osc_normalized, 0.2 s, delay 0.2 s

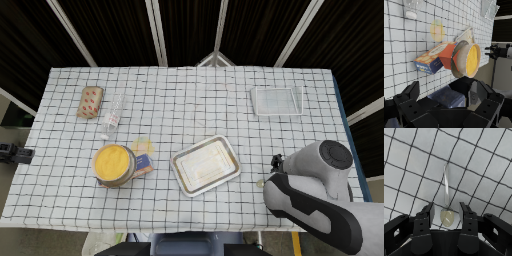R 338 -323 74, 0 -1 -100, -93 -37 0, 38. L 348 441 261, 1 -77 -63, 3 -63 77, 85. Camera 219 -12 833, 37 0 -93, 2 -100 1

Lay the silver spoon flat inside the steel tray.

[0.002, 0.015, -0.096, 0.006, -0.004, -0.004, 0.12, 0.000, 0.000, 0.000, 0.000, 0.000, 0.000, -0.99]
